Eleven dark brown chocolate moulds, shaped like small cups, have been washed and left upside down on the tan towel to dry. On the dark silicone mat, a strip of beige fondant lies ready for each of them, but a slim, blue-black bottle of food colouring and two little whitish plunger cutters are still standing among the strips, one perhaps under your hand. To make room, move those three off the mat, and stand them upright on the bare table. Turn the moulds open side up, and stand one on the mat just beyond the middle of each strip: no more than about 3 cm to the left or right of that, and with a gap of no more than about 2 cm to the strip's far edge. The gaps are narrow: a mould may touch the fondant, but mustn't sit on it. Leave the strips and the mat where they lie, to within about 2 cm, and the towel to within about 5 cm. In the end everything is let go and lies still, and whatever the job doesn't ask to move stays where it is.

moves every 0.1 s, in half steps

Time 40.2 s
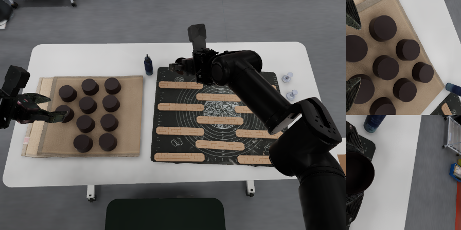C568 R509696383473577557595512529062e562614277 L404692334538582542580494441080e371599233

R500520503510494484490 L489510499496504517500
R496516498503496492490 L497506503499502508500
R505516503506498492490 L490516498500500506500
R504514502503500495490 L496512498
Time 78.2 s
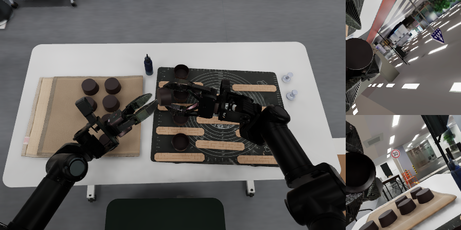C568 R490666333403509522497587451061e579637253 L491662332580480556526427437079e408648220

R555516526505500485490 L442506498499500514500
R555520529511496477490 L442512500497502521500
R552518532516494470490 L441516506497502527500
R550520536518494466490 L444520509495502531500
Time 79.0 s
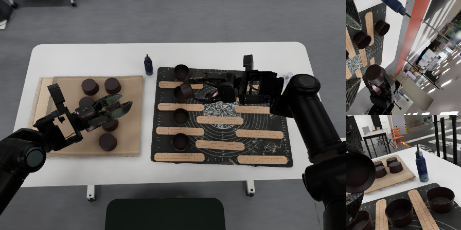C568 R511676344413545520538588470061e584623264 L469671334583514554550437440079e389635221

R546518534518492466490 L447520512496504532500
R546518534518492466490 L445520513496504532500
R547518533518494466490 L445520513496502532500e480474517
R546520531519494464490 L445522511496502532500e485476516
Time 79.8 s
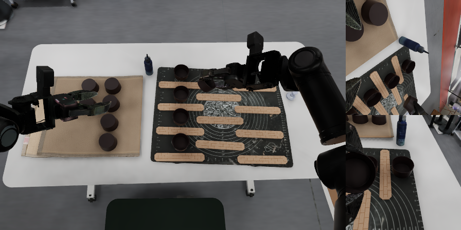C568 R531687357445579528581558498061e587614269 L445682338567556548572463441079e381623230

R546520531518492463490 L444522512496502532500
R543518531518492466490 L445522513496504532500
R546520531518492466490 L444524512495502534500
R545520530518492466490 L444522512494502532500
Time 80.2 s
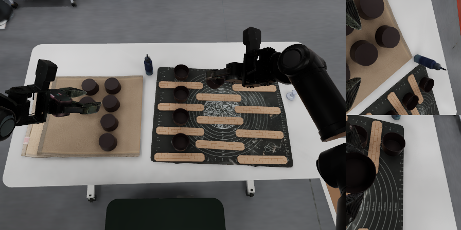C568 R540692363465586536593535509061e587612270 L434688340553572544578479441079e381619235

R541524528518492466490 L447520512495502531500
R534528523518494466490 L452520512497502530500
R518518511511496479490 L474514507497502518500
R507520502508494482490 L480512504497502518500
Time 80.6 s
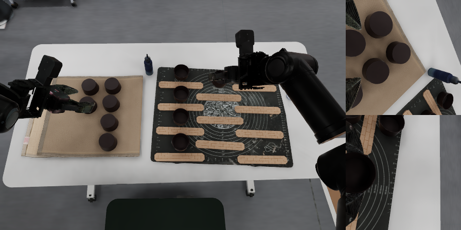C568 R546697367481588544598514515061e587614269 L426691342540582542580492440079e381617239

R514522509512494474490 L474518504496502525500
R505518503508496482490 L487510503498502515500
R494516500503496492490 L495508504499502508500
R503516503503498492490 L489514502498500507500
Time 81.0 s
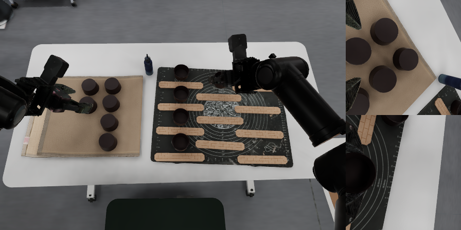C568 R548700368490587548598501518061e586615269 L423694343532586540579499439079e383617242

R498512501 L491510502
R500512500 L493510501
R501514502 L496512501
R500516500 L499518498
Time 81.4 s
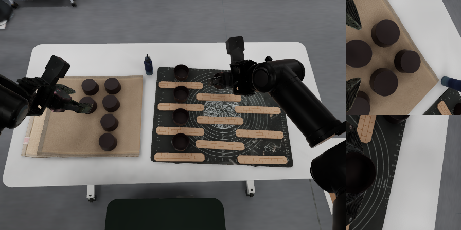C568 R548703369491587549598500518061e585616269 L423696343531586540580500439079e383617243

R499516498 L497520497
R500516500e493514495 L495520497
R500514500 L496514498
R499506498 L497508497
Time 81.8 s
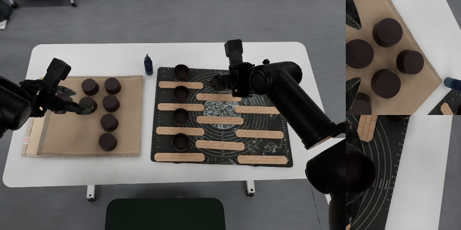C568 R548706368491587549598500518061e583618268 L422698343531586540580500440079e384618243

L499504498
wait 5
R497504500 L500510500
R497508500 L501518502
R496508498 L502530499
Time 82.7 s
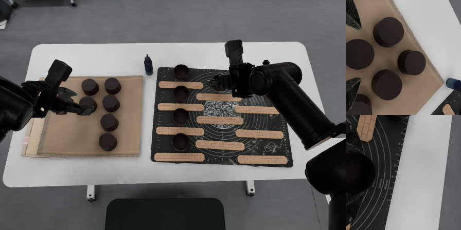C568 R548706369491587549598500518061e583618268 L422701343531586540580500439079e385619243

R497508500 L502534499
R497506500500500500524 L500528497500500500468
R499504498500500500524 L500518497500500500468
R499500498500500500520 L499508498500500500473
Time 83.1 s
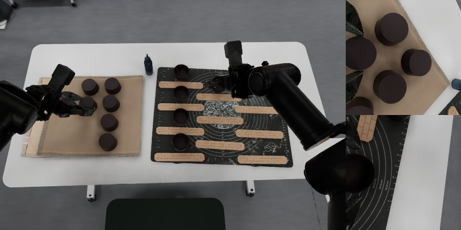C568 R548707368491587549598500518079e583618268 L422706343531586540580500439059e386621243

R500496500500500500509 L500502500500500500488
R500482500 L500496500498500501491
R499468498 L499490498498500501491
R487456498500500506500 L500468500500500500491
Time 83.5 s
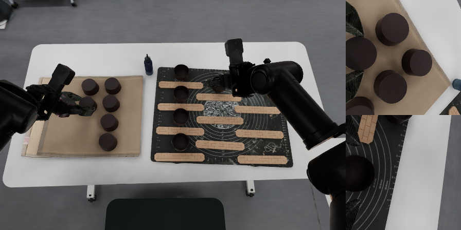C568 R548704368491587549598500518084e584618268 L422705343530587539580500439058e386621243

R481454493498502510500 L503446503
R470460487490504519500 L512430508503500495490
R457468482485506529500 L524428506505500490490
R454474481485508532500 L534444499507498481490
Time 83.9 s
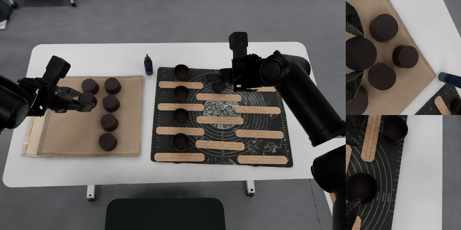C568 R540695364478588543597517514084e586616268 L426693342535584540579495439058e383618242

R450478477485508534500 L543458497507498472490
R449482473483508536500 L543476491505496469490
R451482474482508534500 L547476493505496466490
R449482475484506533500 L547480493505496466490
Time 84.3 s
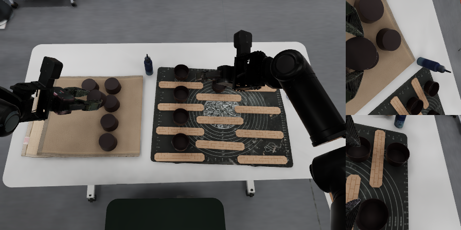C568 R530691359459584534591542506084e586617268 L436687341553572544578480441058e382620236

R449482475484506533500 L546480492505498469490
R452484473482508534500 L546482492505496469490
R451482474482508534500 L549480492505496466490e512534471
R451482474482508534500 L550482491505498466490e517536471
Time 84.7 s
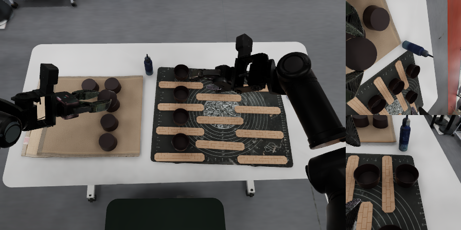C568 R521687355443577528580560497084e584619267 L446684340565559547573466441058e383624231

R448482474483508536500e484524490 L549480492505496466490
R449484473484508533500 L547480493504496468490
R449482473482508534500 L547482493504496468490
R451480474483506536500 L547480493505496466490
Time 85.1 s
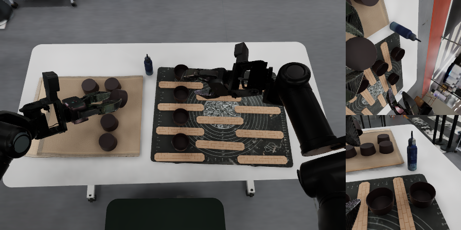C568 R509682349425562523559579483084e581624265 L457679338577538551563450440058e387631226

R451484474483506536500 L547482490505496466490
R451482474482508534500 L547480493504496468490
R449478473482508534500 L547476493504496468490
R449476473482506534500 L547470493505496466490
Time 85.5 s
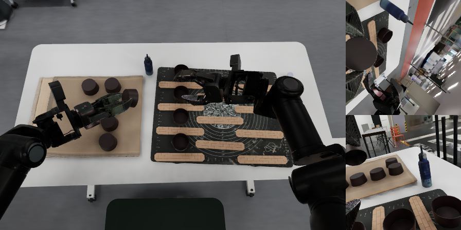C568 R499677344412543521537588471084e578629262 L468674336583517554551439440058e393638223

R451472474482506534500 L547468493505498466490
R451466474484508533500 L546464494504498468490
R453464474482508531500 L544458496504496468490
R458464473482506534500 L536460495505496466490
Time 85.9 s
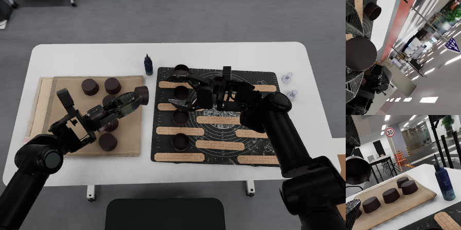C568 R490669339405524522513590459084e575635257 L478666335583495555536430438058e401644220

R464468481485506534500 L530466495505496466490
R478480487487504525500 L517478498503496476490
R485488492490502516500 L511486501502498485490
R493494498495502510500 L501492504502498493490
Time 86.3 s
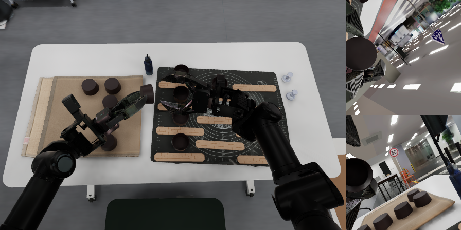C568 R486665337403510523498588452084e572638255 L481663334581481556527427437058e407648219

R496500498 L498496504
L497496503
L497496503
L498496501
L498496501
